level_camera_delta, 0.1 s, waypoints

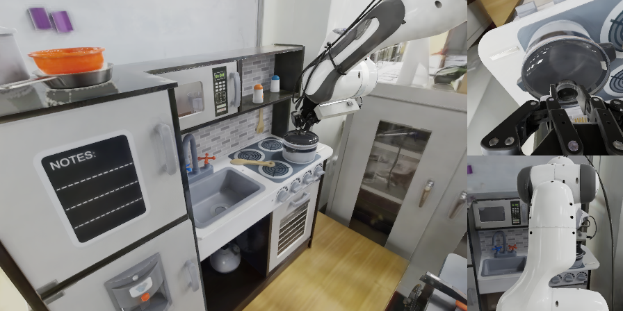R 232 350 803, -14 92 37, -93 0 -36, 31. Camera 458, -1 49 87, 100 3 0

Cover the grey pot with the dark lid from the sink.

R500502507501499501469
